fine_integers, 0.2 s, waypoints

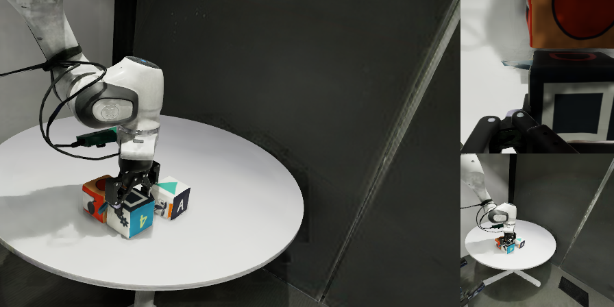R 553 -20 61, 0 0 -100, 100 1 0, 71. Camera 97 -468 534, 82 40 -42, 51 -83 20
55300,-2028,6073,-22085,-22340,-5,7143

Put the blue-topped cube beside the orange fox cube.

55299,-1959,6101,-22084,-22320,-22,8380
